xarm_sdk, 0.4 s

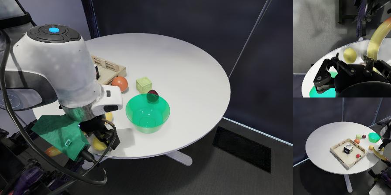R 365 -182 30, 0 0 -100, -1 100 0, 88. Camera 243 -423 463, 61 37 -71, 53 -85 1
arm.set_servo_cartesian([364.6, -181.6, 30.5, 179.8, -0.3, -179.4])
arm.set_gripper_position(847)

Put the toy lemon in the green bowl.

arm.set_servo_cartesian([365.9, -182.9, 29.7, 179.9, -0.1, -179.4])
